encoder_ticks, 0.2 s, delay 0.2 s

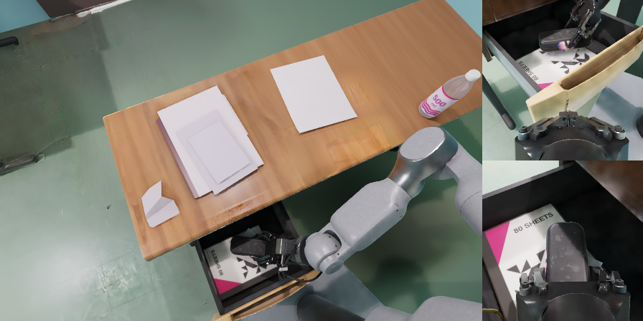R joints -15 53 -78 106 75 -14 43, 342 22 64, 45 39 -81, 65 -76 0, 64. L joints 2 -5 103 -109 -37 -20 -1, 214 243 108, 37 -61 -71, -86 -51 -1, 0. Camera 358 78 1024, 24 -24 -94, -68 -73 1
1879,2656,1160,3251,2907,1894,2537,64,2073,1988,3217,810,1624,1826,2042,0

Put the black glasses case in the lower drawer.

1861,2667,1161,3217,2890,1906,2519,88,2073,1988,3217,810,1624,1826,2042,0
